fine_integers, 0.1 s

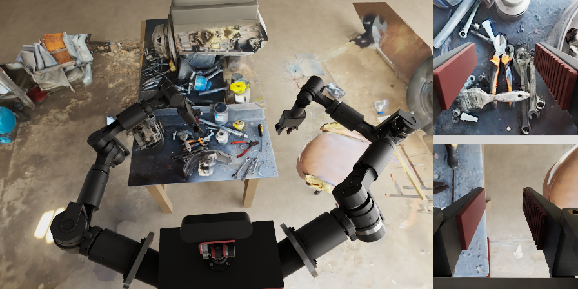R 544 -367 130, 21 -1 -98, 0 -100 1, 39. L 584 57 165, 8 -30 -95, -98 -21 -2, 58. Camera -162 -6 1271, 50 -1 -87, -7 -100 -2
54386,-36676,12989,31152,7,3230,3882,58399,5680,16451,22762,-18489,3752,5751

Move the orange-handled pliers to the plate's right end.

54407,-36694,12994,31145,-15,3240,4042,59381,7144,14306,22674,-18433,3711,5996
